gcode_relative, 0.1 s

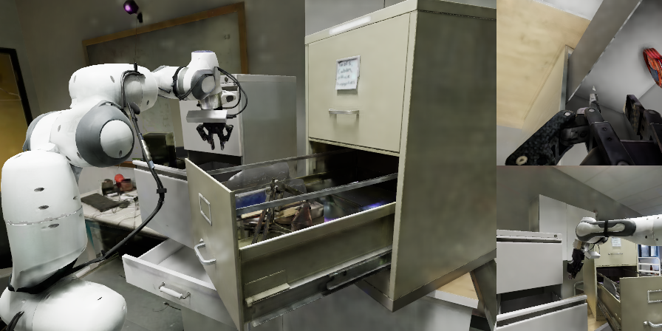R 633 117 410, 29 16 -94, -37 93 4, 35. Camera -168 -551 589, 81 54 -24, 54 -84 -5

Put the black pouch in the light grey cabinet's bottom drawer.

G91 G1 X-1.7 Y-8.2 Z1.1 A0.3 B0.1 C-1.1 S35.1
